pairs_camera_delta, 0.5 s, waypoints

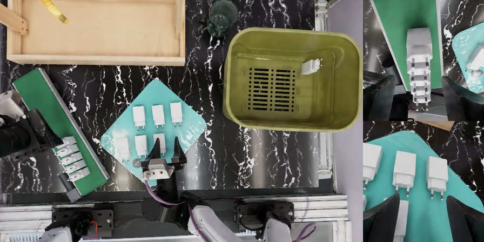R -45 62 655, -10 -98 18, 97 -14 -22, 56. L -361 63 571, -5 -11 99, 92 -40 0, 56. Camera 741, 4 -1 -100

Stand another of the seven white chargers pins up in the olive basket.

R: position x=-25 y=+27 z=+19 rotation rx=+2.0 ry=-14.0 rz=+1.3 | L: position x=+0 y=+0 z=+0 grip=+1
